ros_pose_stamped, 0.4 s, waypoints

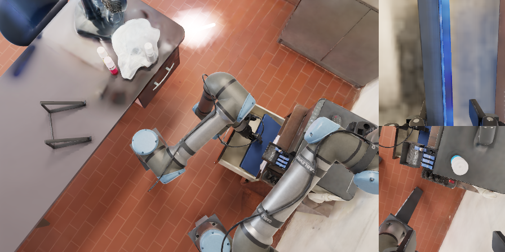R 492 -244 1112, -13 -11 -99, 67 -74 0, 87. L 536 -15 401, 33 -69 -64, 28 -58 77, 48. Camera 32 -33 2105, 13 19 -97, 82 -57 0
right_pose: {position: {x: 0.4923, y: -0.2437, z: 1.1115}, orientation: {x: 0.930, y: 0.357, z: -0.080, w: 0.029}}
right_gripper: {position: 0.0872}
left_pose: {position: {x: 0.5360, y: -0.0152, z: 0.4008}, orientation: {x: 0.883, y: 0.202, z: 0.093, w: 0.413}}
left_gripper: {position: 0.0483}

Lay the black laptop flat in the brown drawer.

right_pose: {position: {x: 0.4929, y: -0.2441, z: 1.1105}, orientation: {x: 0.930, y: 0.358, z: -0.081, w: 0.032}}
left_pose: {position: {x: 0.5360, y: -0.0152, z: 0.3928}, orientation: {x: 0.885, y: 0.202, z: 0.094, w: 0.410}}
left_gripper: {position: 0.0721}
